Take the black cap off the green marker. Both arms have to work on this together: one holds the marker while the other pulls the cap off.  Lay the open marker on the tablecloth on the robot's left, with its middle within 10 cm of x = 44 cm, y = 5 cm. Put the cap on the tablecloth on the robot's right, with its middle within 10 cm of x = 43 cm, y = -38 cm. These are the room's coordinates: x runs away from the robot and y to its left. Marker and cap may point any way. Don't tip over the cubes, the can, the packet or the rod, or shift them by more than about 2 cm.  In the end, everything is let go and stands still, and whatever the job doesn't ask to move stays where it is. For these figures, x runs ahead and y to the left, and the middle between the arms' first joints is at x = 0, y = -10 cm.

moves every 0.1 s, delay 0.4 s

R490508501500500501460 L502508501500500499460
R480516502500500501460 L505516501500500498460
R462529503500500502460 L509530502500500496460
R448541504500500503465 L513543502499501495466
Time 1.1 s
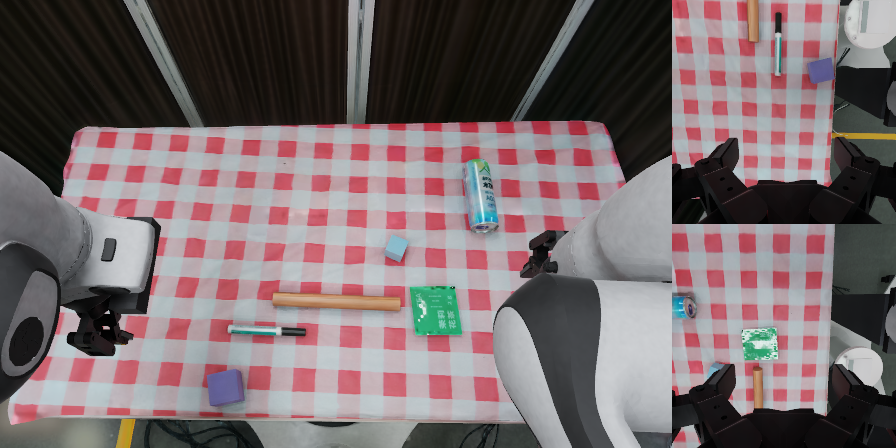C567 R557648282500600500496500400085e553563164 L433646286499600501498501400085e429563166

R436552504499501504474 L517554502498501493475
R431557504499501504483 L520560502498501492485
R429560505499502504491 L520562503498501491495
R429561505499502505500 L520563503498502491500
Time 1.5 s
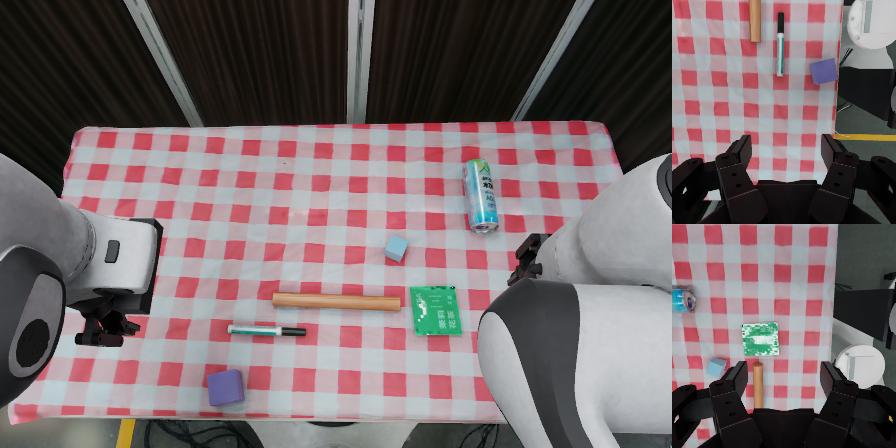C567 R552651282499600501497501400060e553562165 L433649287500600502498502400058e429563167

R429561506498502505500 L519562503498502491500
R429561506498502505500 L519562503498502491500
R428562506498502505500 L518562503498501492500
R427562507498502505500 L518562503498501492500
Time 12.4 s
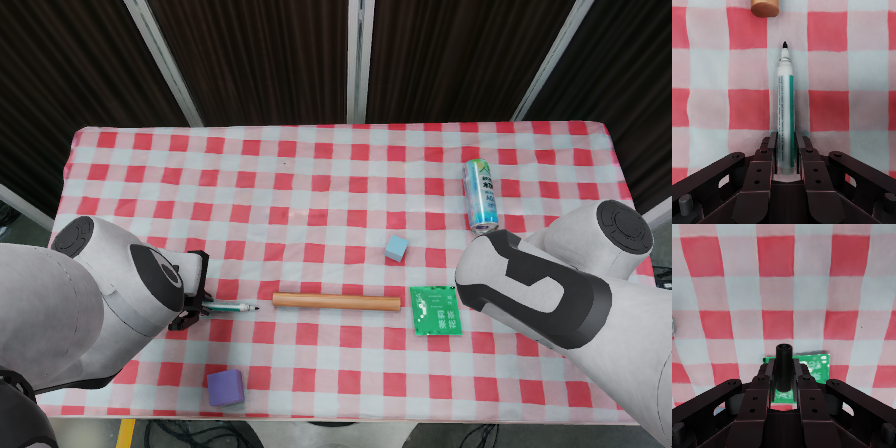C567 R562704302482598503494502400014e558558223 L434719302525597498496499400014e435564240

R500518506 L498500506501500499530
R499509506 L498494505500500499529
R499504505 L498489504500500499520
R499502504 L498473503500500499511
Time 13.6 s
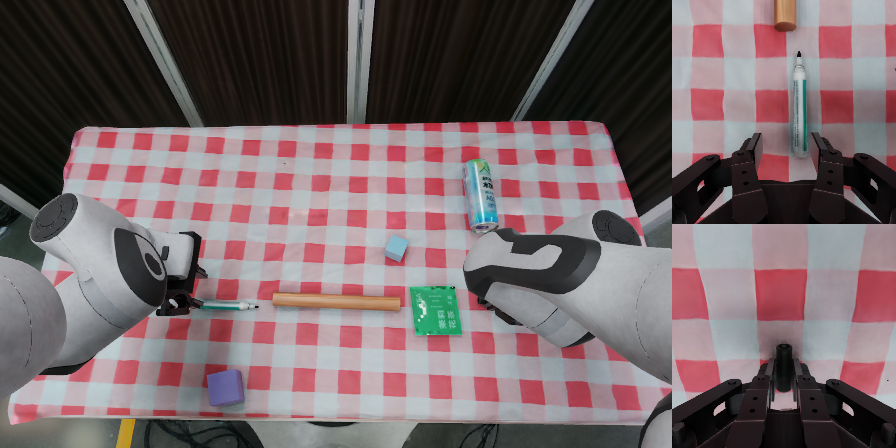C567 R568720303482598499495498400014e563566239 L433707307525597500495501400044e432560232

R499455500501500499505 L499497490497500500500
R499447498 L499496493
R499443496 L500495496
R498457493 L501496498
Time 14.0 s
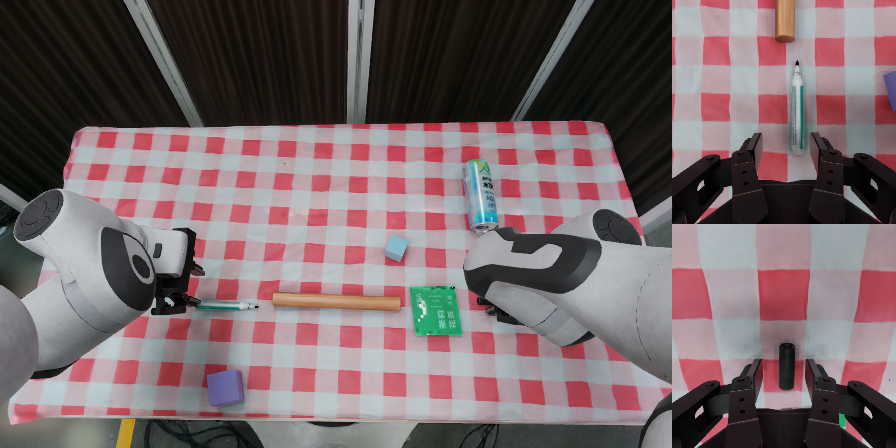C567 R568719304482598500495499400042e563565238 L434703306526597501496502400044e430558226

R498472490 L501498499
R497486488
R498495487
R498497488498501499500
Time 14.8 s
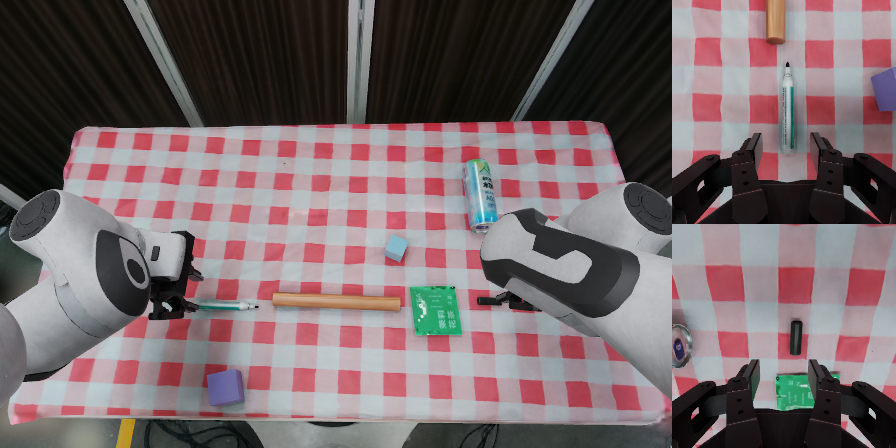C567 R568703306482598502497502400044e560559226 L434702303526597499496500400044e429558224

R500497499
hold
hold
R501502501
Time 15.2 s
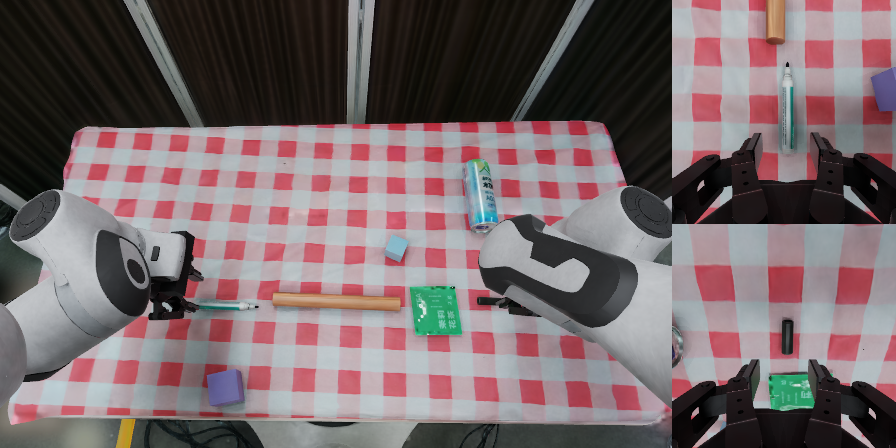C567 R568703304482598501496500400044e559559224 L434702303526597499496500400044e429558224

R500502501
R500502501
R500502501
R500502501
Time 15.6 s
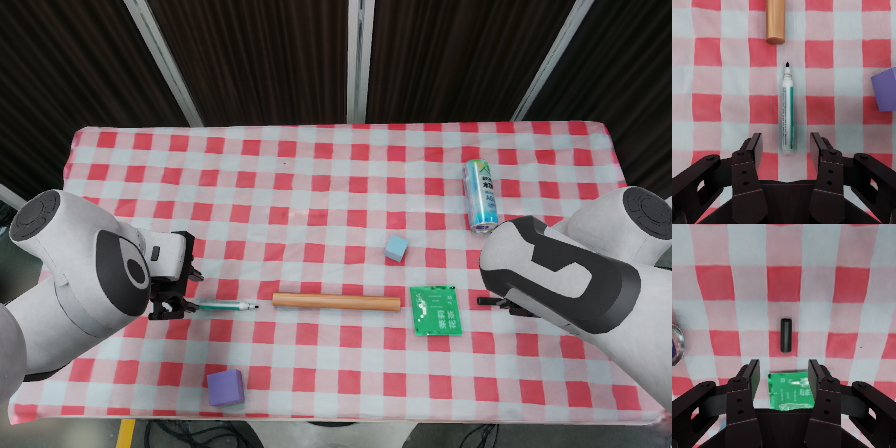C567 R568702304482598501496500400044e559558223 L434702303526597499496500400044e429558224

R500502501
R500502501
R500502501 L499500502
R500502501 L499500502
R500501502 L499499502
R500501502 L499500502
R500500502
R501500503
R501500503
R501500503
R500500502
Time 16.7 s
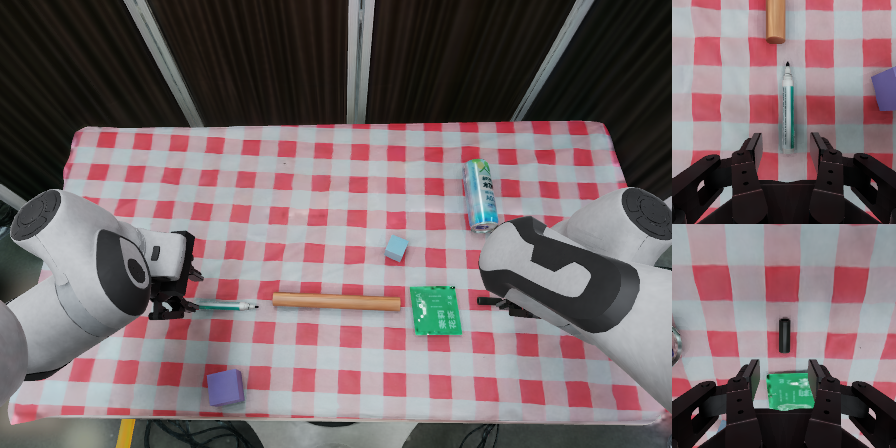C567 R568702303482598501496500400044e559558223 L434702303526597499496500400044e429558224

hold
hold
hold
hold
hold
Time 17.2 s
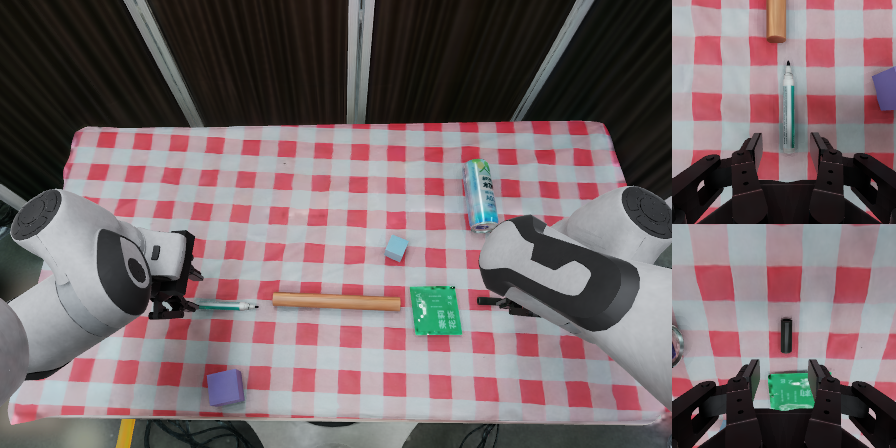C567 R568702304482598501496500400044e559559223 L434702304526597499496500400044e429558224

hold
hold
hold
hold
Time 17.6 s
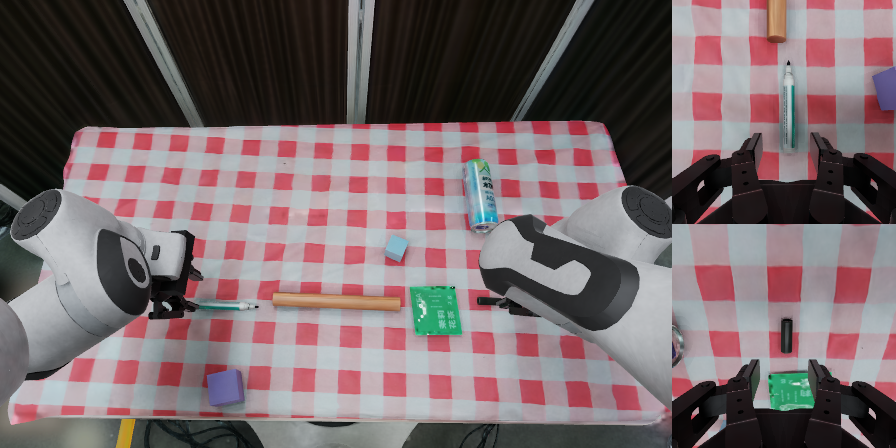C567 R568702304482598501496500400044e559559224 L434702304525597499496500400044e429558224

hold
hold
hold
hold
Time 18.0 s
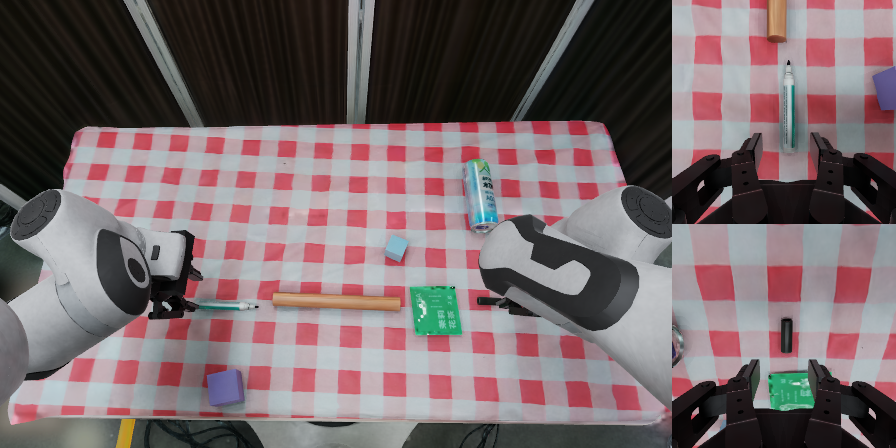C567 R568702304482598501496500400044e559559224 L433702304525597499496500400044e429558224

hold
hold
hold
hold
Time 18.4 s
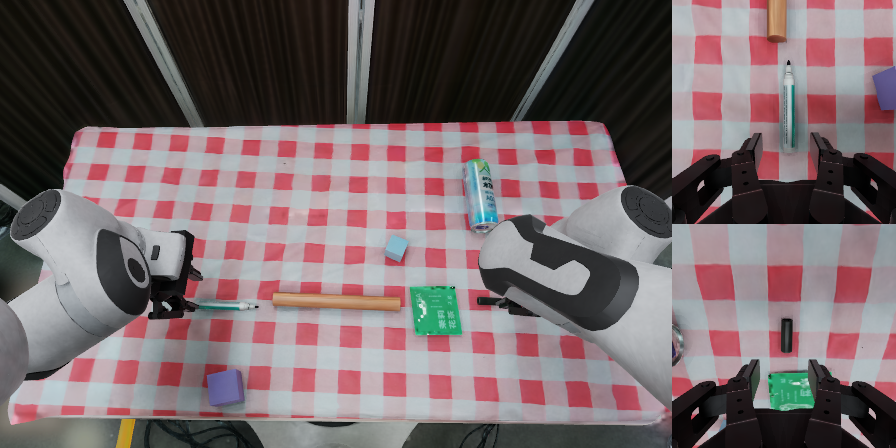C567 R568702304482598501496500400044e559559224 L433702304525597499496500400044e429558224

done
